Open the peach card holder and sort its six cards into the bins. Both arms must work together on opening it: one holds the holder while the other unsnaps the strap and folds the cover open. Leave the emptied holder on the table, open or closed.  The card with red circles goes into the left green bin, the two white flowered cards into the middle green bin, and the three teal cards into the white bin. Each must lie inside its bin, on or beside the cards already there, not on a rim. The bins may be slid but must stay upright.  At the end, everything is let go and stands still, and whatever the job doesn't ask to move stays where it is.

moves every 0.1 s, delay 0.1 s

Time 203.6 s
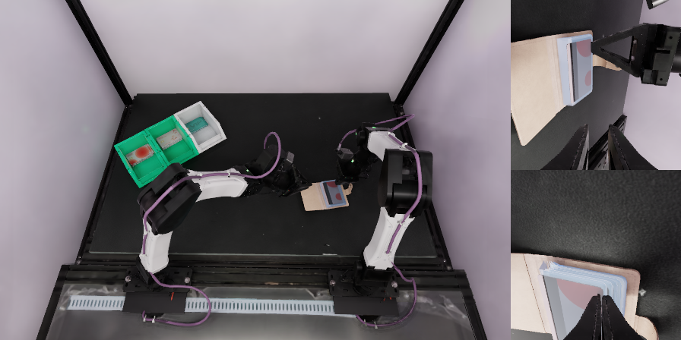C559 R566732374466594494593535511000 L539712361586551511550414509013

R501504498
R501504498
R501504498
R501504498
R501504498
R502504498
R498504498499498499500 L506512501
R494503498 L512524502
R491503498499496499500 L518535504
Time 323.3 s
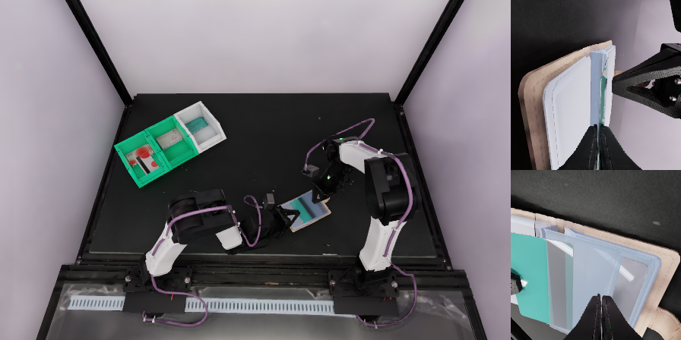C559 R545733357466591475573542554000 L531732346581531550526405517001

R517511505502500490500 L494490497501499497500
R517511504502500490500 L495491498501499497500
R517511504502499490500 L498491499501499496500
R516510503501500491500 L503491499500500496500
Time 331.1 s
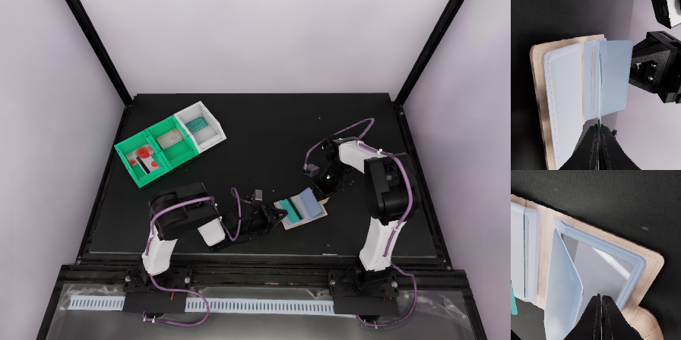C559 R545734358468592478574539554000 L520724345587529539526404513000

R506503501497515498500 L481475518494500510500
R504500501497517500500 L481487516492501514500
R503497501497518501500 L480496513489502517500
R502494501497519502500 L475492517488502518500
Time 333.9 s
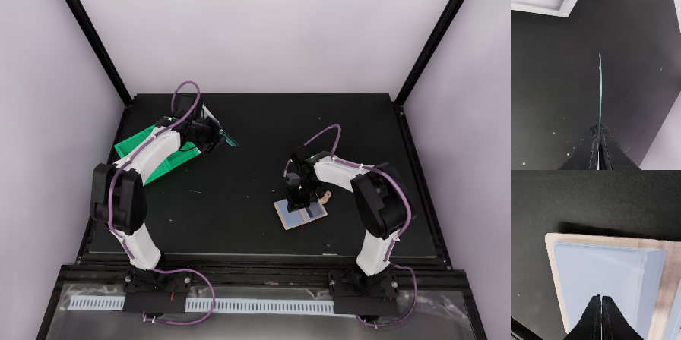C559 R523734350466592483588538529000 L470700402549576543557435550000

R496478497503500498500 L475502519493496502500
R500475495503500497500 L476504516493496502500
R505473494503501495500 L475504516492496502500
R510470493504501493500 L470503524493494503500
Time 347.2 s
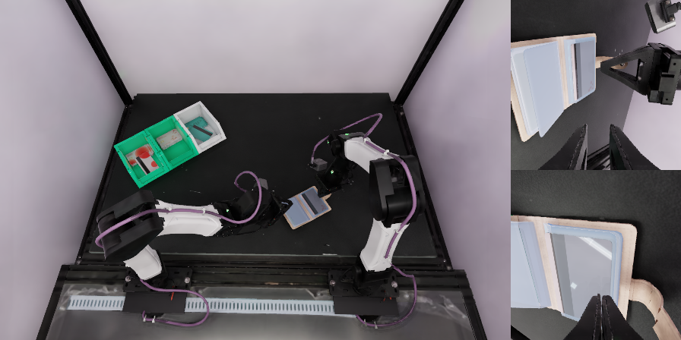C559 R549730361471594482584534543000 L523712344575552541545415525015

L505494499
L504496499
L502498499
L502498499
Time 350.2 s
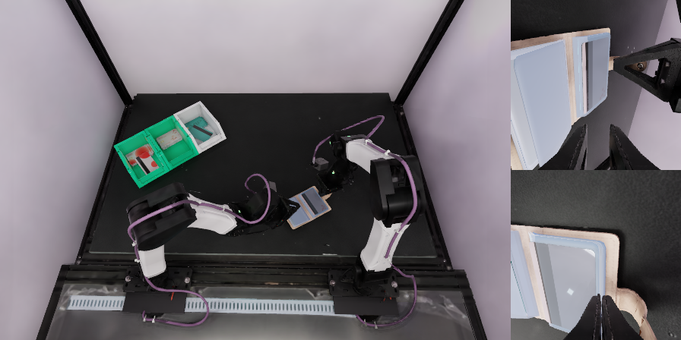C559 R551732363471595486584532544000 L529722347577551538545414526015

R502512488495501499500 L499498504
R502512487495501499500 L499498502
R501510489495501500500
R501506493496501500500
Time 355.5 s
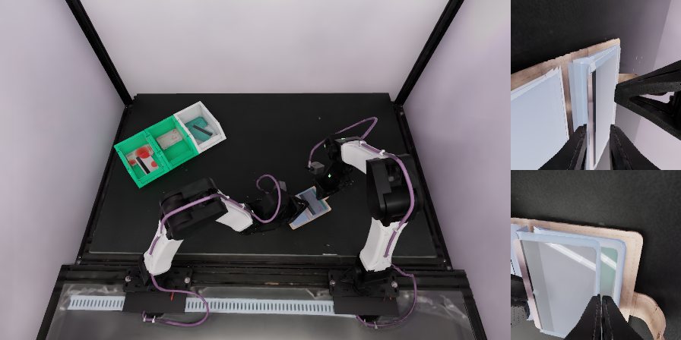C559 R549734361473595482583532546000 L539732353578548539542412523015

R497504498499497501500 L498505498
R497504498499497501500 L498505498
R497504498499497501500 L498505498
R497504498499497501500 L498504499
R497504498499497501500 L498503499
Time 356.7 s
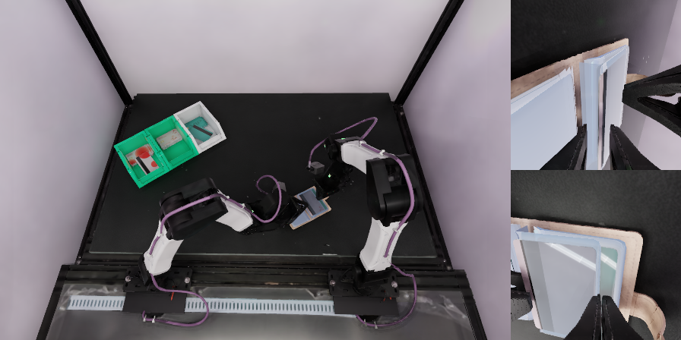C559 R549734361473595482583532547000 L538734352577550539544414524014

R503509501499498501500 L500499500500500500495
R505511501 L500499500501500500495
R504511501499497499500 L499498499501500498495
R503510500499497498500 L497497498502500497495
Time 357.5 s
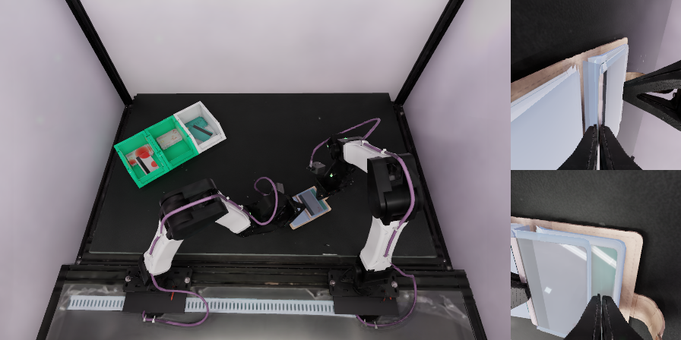C559 R549734361469593481581536546000 L536734351579546540541411522001

R504510500499497497500 L489492495506500489507
R504510500499497497500 L487491494506500490500
R504510500499497497500 L486490494506500490500
R504510500499497497500 L485490493506500490500
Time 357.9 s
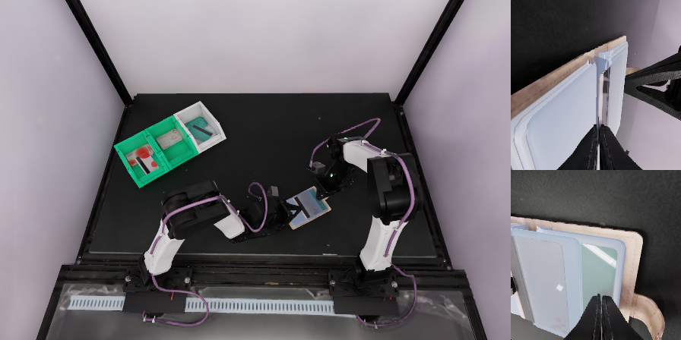C559 R549734361469593481581536546000 L532734349582539541534408519001

R504510500500497497500 L484490493505500492500
R504510500500497496500 L485490493504500493500
R504510500500497496500 L485492493503500495500
R504510500500497496500 L486492494503500496500
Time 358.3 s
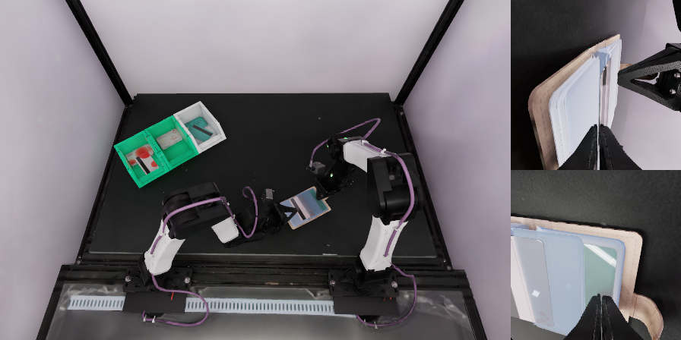C559 R549734361469593481581537546000 L528732348584534542529406517001

R504510500500497496500 L486493493502501497500
R504510500500497496500 L486494493502501497500
R504510500500497496500 L486494493502501498500
R504510500500497496500 L487494494
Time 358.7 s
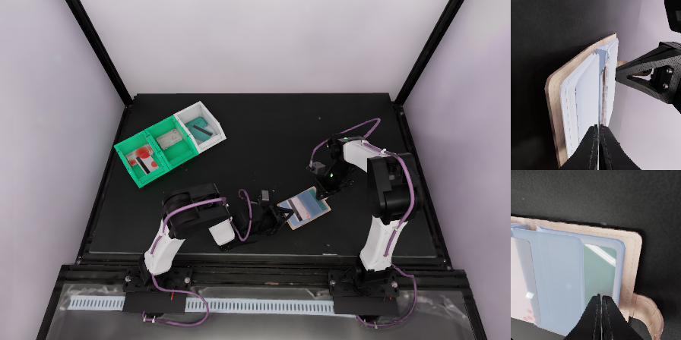C559 R549734361469593481581537546000 L526732346585531543527405515000

R504510500500497496500 L489495495
R504510500500497496500 L491495497
R504510500500497496500 L493495498
R504510500500497496500 L494495498
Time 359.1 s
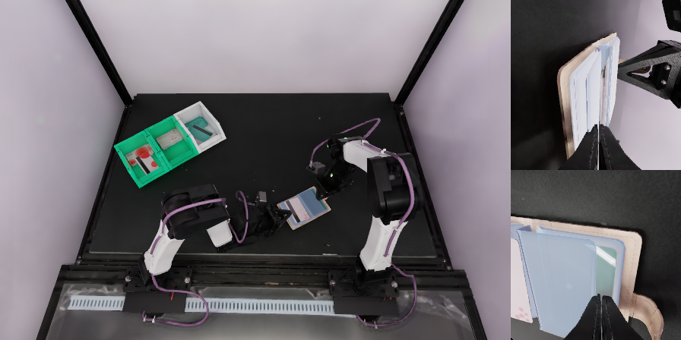C559 R549734361469593481581537546000 L525732346585531543527405515000

R504510500500497496500 L494495498
R504510500500497496500 L494495498
R504510500500497496500 L496495499
R504510500500497496500 L499495501
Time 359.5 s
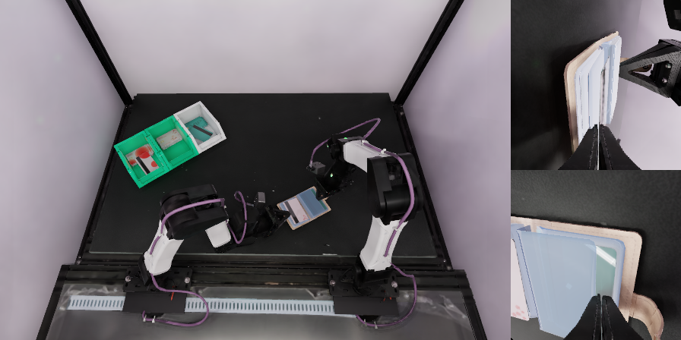C559 R549734361469593481581537546000 L523732345585532542528405515000

R504510500500497496500 L501494502
R504510500500497496500 L501495502
R504510500500497496500 L501495501
R504510500500497496500 L501497500
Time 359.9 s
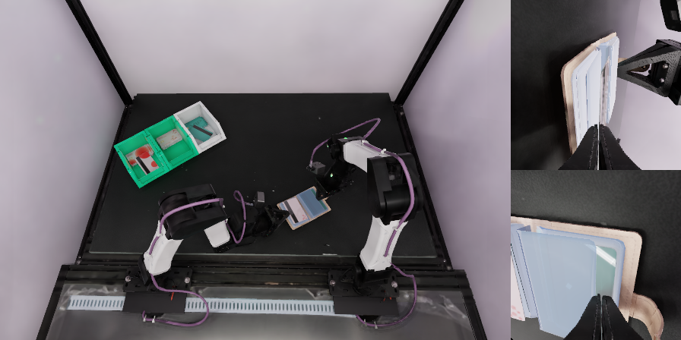C559 R549734361469593481581537546000 L523731345585531542527405514000

R504510500500497496500
R504510500500497496500
R504510500500497496500
R504510500500497496500 L495487501
R504510500500497496500 L489475501
R502500502500497496500 L479469508497498504500
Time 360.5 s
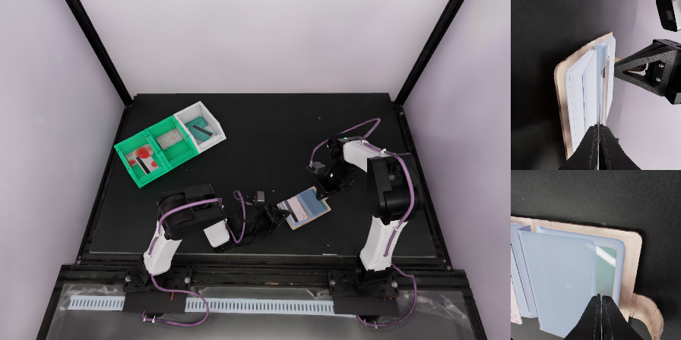C559 R549734361469593481581537546000 L522728345586529543526404514000

R500490504500497496500 L473471515494496509500
R499483505500497496500 L468482518491496515500
R499476507501497496500 L464496516488496519500
R499470508502498497500 L465504514486497521500
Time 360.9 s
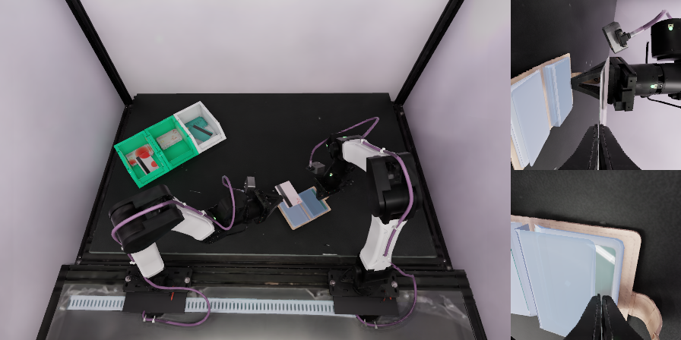C559 R549734361472594479581535546000 L514711352583530548526405516000

R498472508503499499500 L477512508488499518500
R497477506503499500500 L478508508488500517500
R497481505503499500500 L476504508488500517500
R497482506504499500500 L470495514487499517500
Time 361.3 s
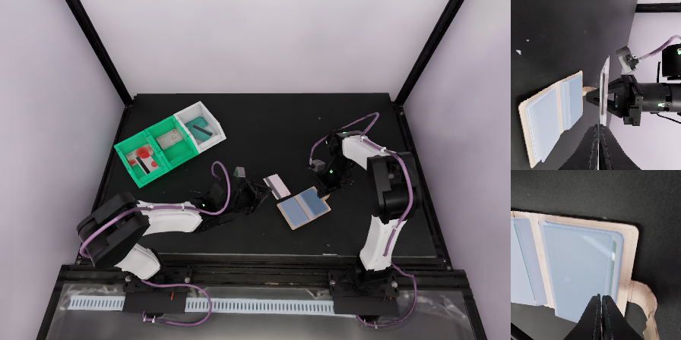C559 R549731361473593477582535546000 L506709357576545547537411525000

R496482508505499500500 L477492510491499512500
R497482510506501499500 L476495509491500512500
R497483510506504498500 L473502507489500513500
R499485508506507497500 L466499514488499514500
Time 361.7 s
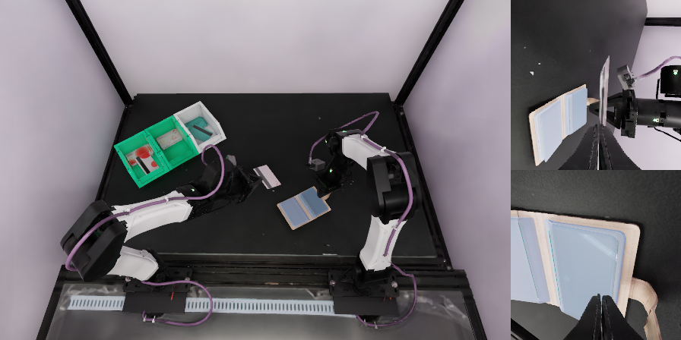C559 R549729362474594479582533546000 L498703362571553547544415530000

R500490505505506498500 L475495511491499510500
R501495503503504498500 L475496509491501510500
R501499502502502499500 L472501508490502511500
L465501514489501512500
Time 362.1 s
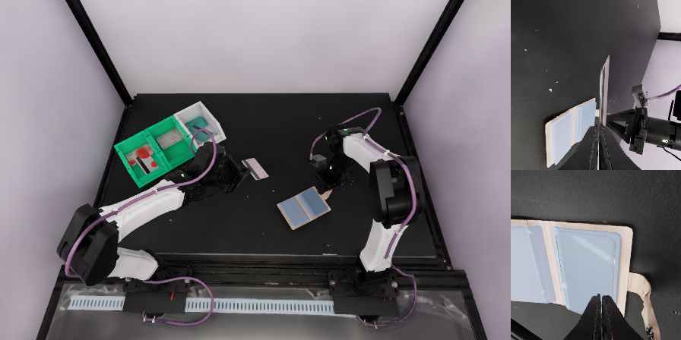C559 R549726363475595483585530543000 L490698368565561546549420535000

L473502512491501510500
L475508510490503510500
L474516510487504511500
L467518515486504512500
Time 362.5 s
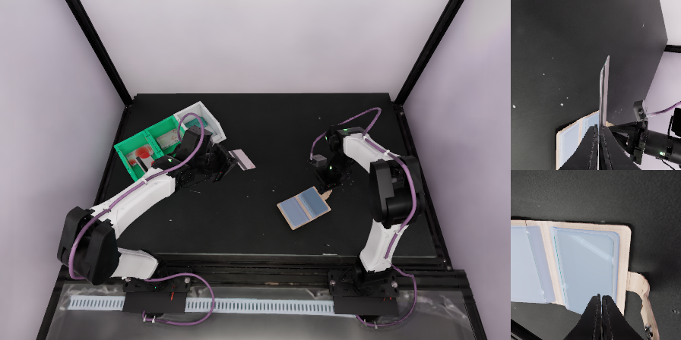C559 R549726363475595483585530543000 L480695375559566545554425538000

L473515512488502510500
L475515509489504509500
R500502498 L474516509489505508500
R500502497 L468515516488504508500
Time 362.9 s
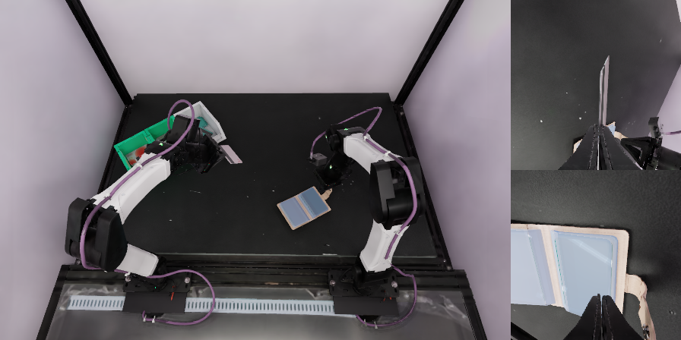C559 R549726364475596485585530543000 L471696381554573542560432542000

R500502497 L473515512490503506500
R500501498 L475514510490504506500
L476514509489505506500
L469513516488504507500
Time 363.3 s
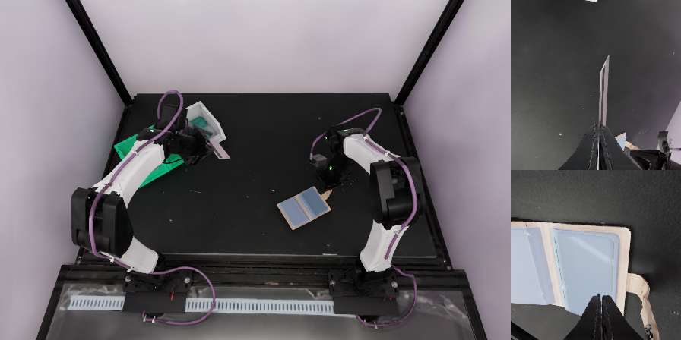C559 R549726363475595484585530543000 L461696387549578539564438545000

L474514513490502505500
L474516509489503506500
L474516508488503506500
L469513516488503506500
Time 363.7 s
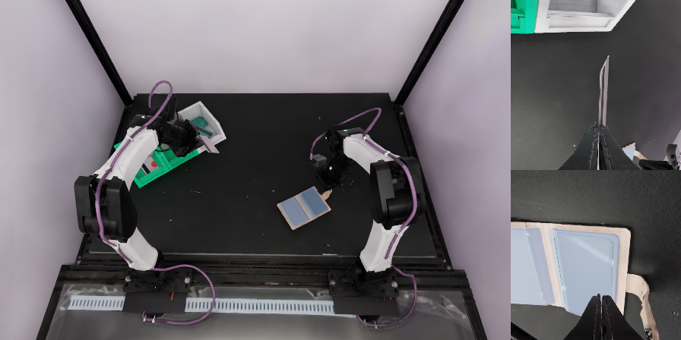C559 R549726363475595484585530543000 L452697394544582536568443546000

L474514511489502505500
L473517508488502505500
L473517507487503506500
L466515514487502507500
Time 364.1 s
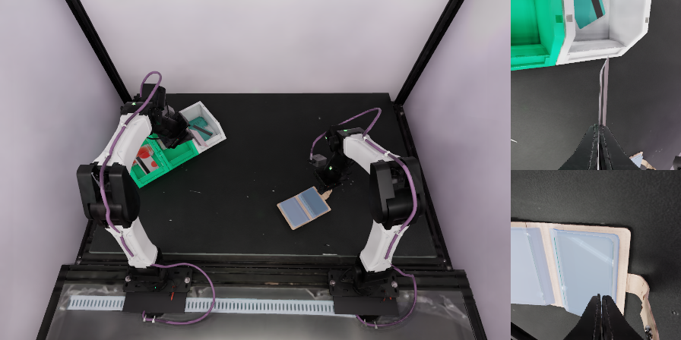C559 R549726363475595484585530543000 L443697401541585533571448548000

L471516509488501506500
L470519506487501506500
L470519505486501507500
L467517511487501507500
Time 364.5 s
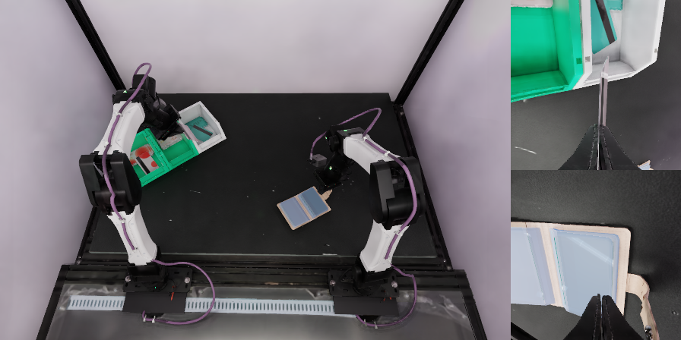C559 R549726363475595484585530543000 L434697408537588530573453549000

L470519507487500506500
L474520500486501505500
L480519497486501505500
L482517499488501504500
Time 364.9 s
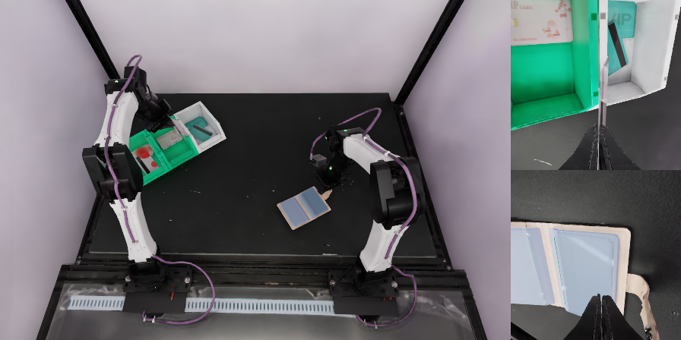C559 R549726363475595484585530543000 L426697415532591528575458550000

L483518497488500504500
L485519494488500503500
L488518494488500503500
L490518494488500502500
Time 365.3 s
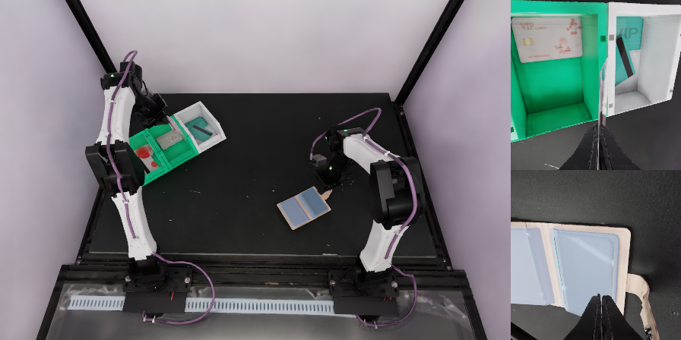C559 R549726363475595484585530543000 L421698417529592526577461551000

L490518494489500502500
L490519492489500502500
L490519492488500502500
L492518492489499501500
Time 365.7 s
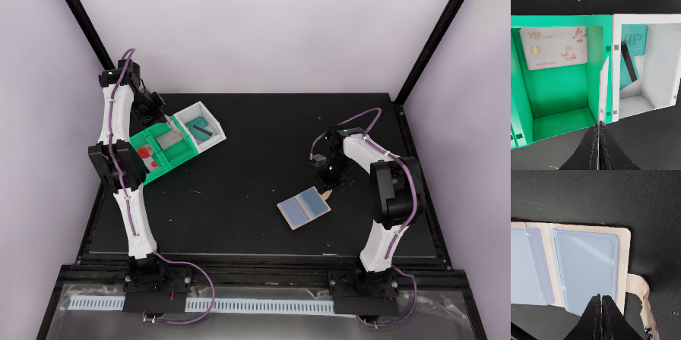C559 R549726363475595484585530543000 L419698419528593525578463551000

L495518491490499501500
L498520486489499500500
L499519486489499500500
L499518487490499500500
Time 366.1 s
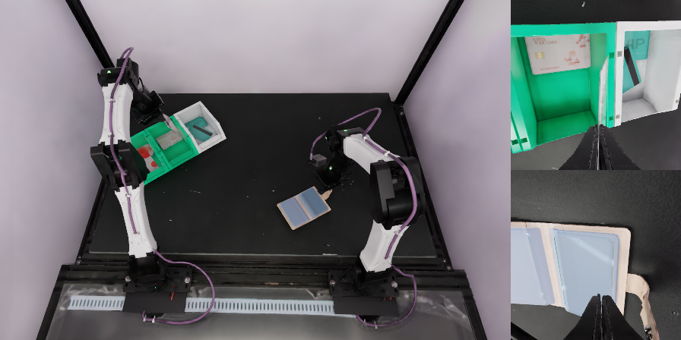C559 R549726363475595484585530543000 L418698420527593524578464551000

L498517488490499500500
L499516490491499500500
L499514492493500500500
L499508497496500500500
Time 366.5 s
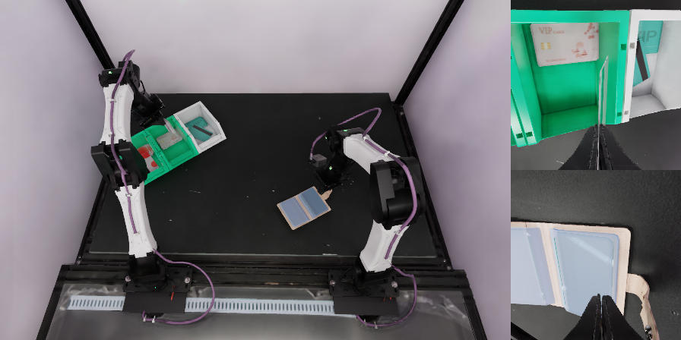C559 R549726363475595484585530543000 L418702417527595517578468554000

hold
L499497501
L500496502
L500497502
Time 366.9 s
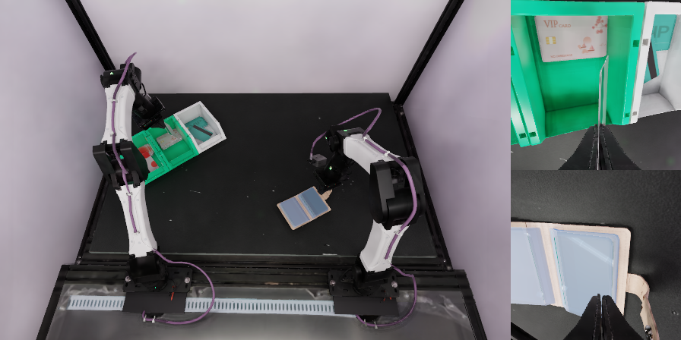C559 R549726363475595484585530543000 L417703417527595515578469555000

L500497502
L500498502
hold
hold
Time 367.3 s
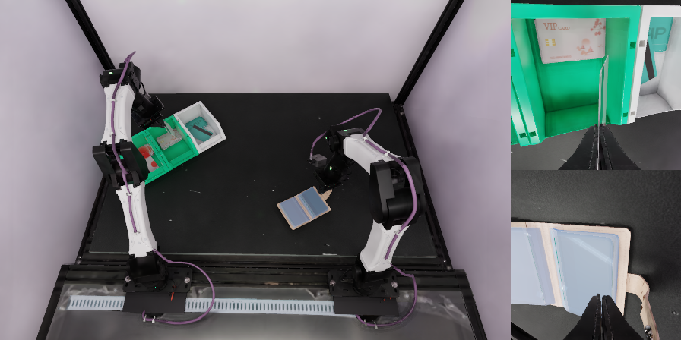C559 R549726363475595484585530543000 L417702417527595516578469554000

hold
R499507497501503497534 L501514500
R498515493503505494534 L501527499
R498514494503504495523 L501524499
R499511499503504496500 L499513505506500501500
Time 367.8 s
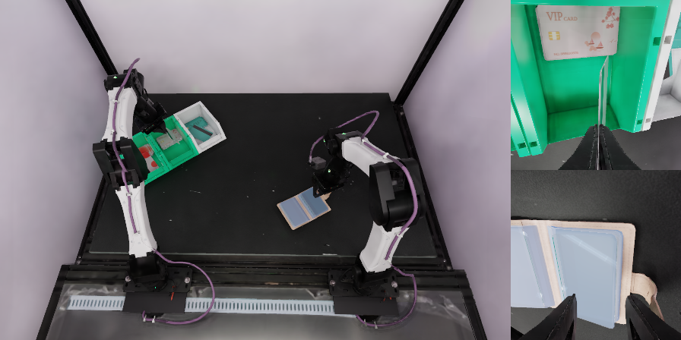C559 R548729359478596484587527541033 L418714413528596506578473557000

R500508506503504497500 L498498512512500502500
R501508506503503497500 L498498510511500502500
R500508502502502498500 L499499509510500502500
R500508502 L498498510509500502500
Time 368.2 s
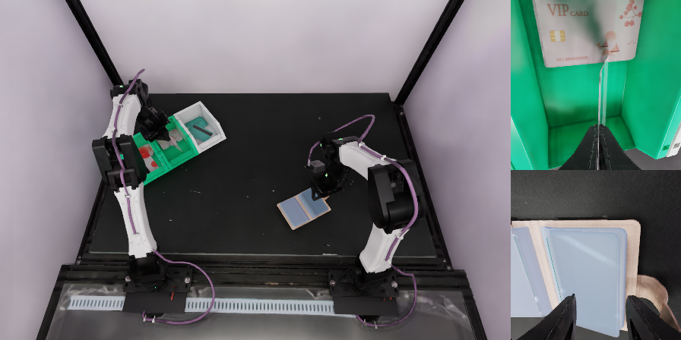C559 R548731360479597486589524540033 L418719414528596509578472556000

R501508502 L499496508508500501500
R501506503 L499493507507500501500
R501505502 L499495504506500501500
R501504502 L499497503505500501500
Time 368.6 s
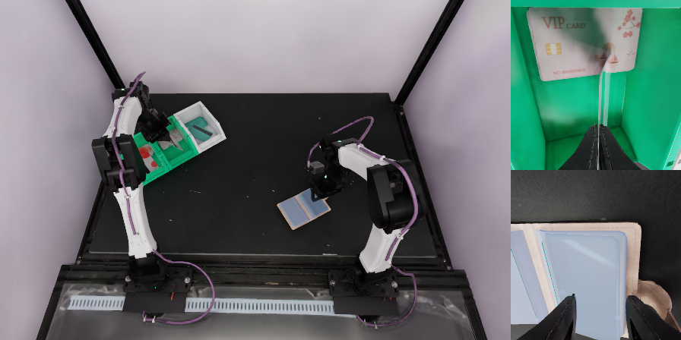C559 R548732360479597487589524539033 L418721416527595513578470555000

R501503501 L499499502504500501500
R501503501 L499501502503499501500
R501503501 L499502501
R501503500
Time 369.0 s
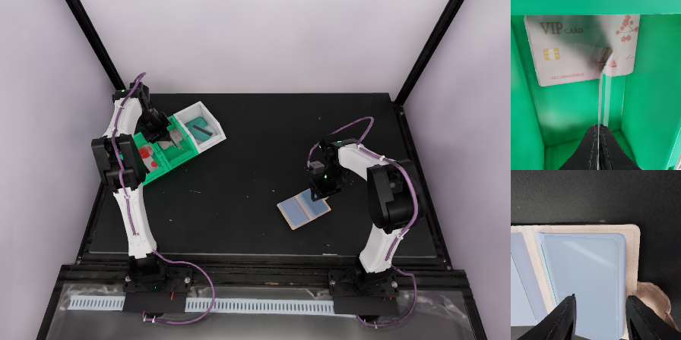C559 R548733360479597488589524539033 L418721416527595514578469554000

R501503500
R501503499
R500502499
R500502499
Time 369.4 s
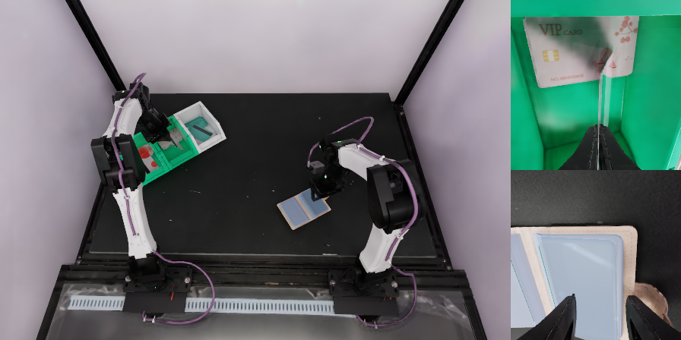C559 R548733360480597488589523539033 L418721416527595516578469554000

hold
hold
hold
hold
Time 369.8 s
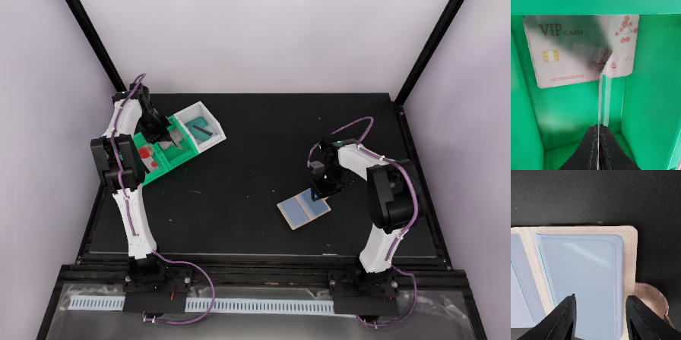C559 R548733360480597488589523539033 L418722416527595516578468554000

hold
hold
hold
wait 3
R500501500 L500500500500500500516
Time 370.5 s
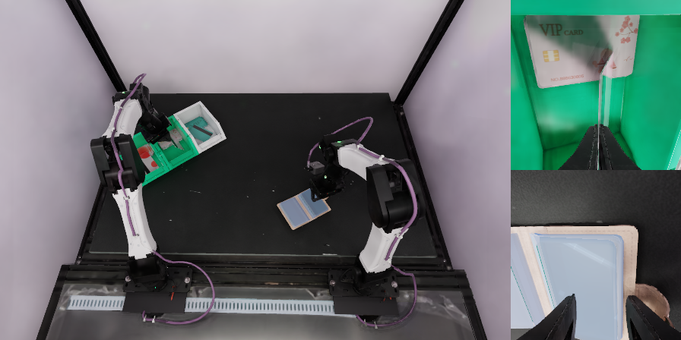C559 R548733360480597488589523539033 L418722416527595516578468554000

R500502500 L500499500500501500516
L501498500501501500511
L501496502
L501496502
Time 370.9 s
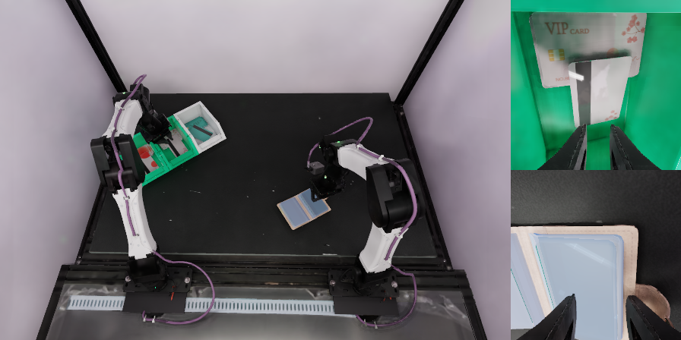C559 R548733360480597487589523539033 L417723416526595515578470555015

L501496502
L501496502
L501496502
L501496502
L501496502
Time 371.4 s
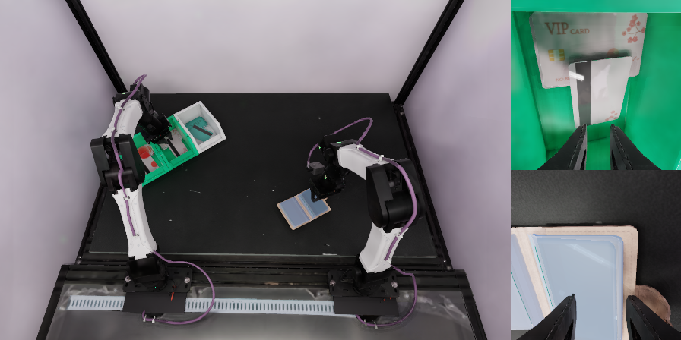C559 R548734360480597488589523539033 L417723416526595515578470555015

L501496501
L501496501
L501496501
L501497501
L501497501
L501497501
L501497501
L501497501
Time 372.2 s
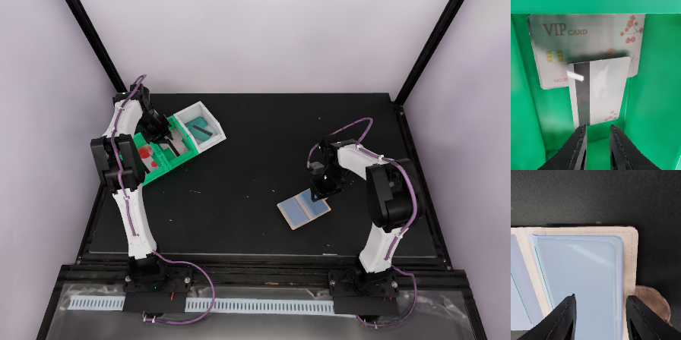C559 R548734360480597488589523539033 L417722416526595516578469554015

L500497501
L500498500
hold
hold
hold
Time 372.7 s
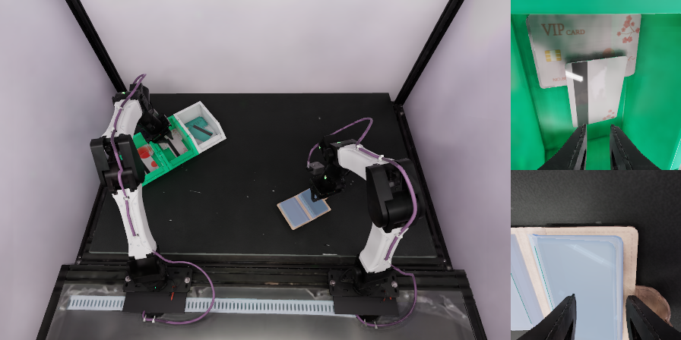C559 R548734360480597488589523539033 L417721416526595517578469554015

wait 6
R499499500 L500491499500500498500
R498497499500499500500 L499481499501500497500
R496498498500498500500 L499472499502500495500
R494498498 L499467498503500495500
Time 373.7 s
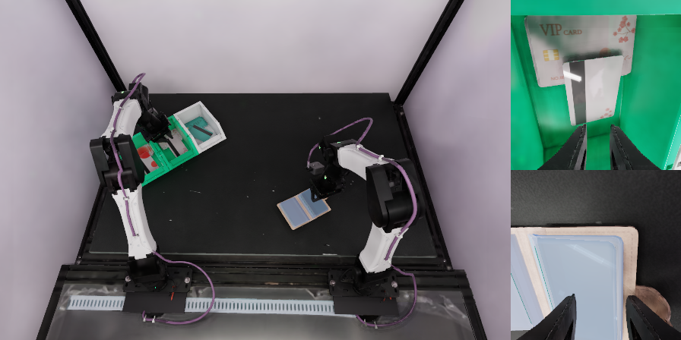C559 R548734360480597488589523539033 L417719417528594518578467554015

R493498498500497500500 L500468496502500495500
R495498499 L501476495500500497500
R495498499 L502480496500501497500
R494498499 L502485495499501497500
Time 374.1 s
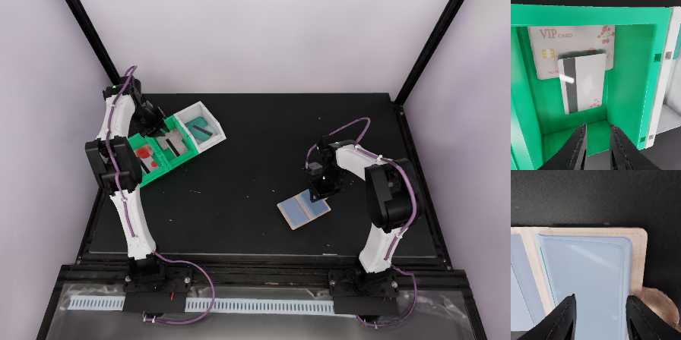C559 R547734360481597488589523541033 L417711417531593522576462553015

R493498499500497501500 L501487494499501497500
R492497498 L500487495
R492497498500497501500 L500486496500500498500
R491497498 L501485497
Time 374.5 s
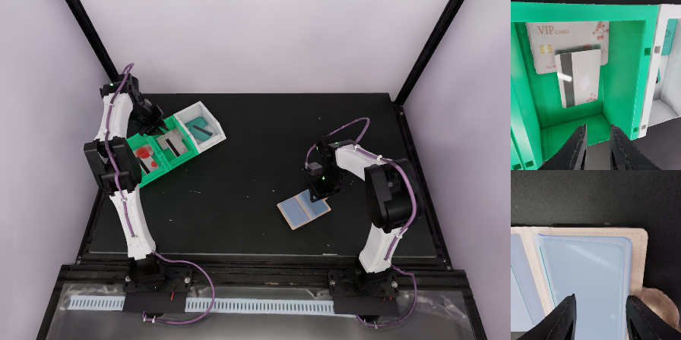C559 R547734360482598488588522541033 L417709417533592521576461552015

R490497498500497502500 L501485497500500497500
R490497498500498502500 L501487497
R490497498500498503500 L500490497
R490497498499498503500 L500495496
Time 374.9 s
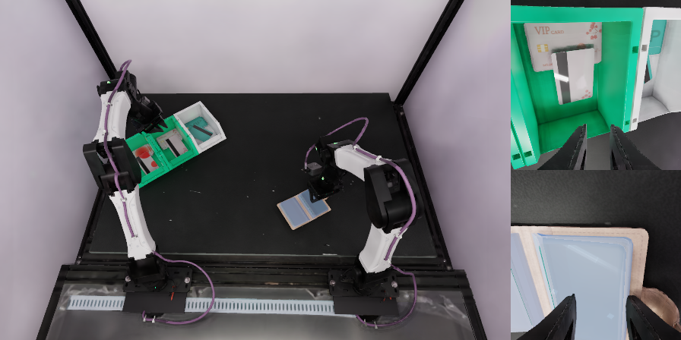C559 R547734360483598488588520542033 L417706417534591523575459552015

R490497498499498503500 L501497496
R490497498499498503500 L501496497
R490497498499498503500 L501497497
R490497498499498503500 L501496498
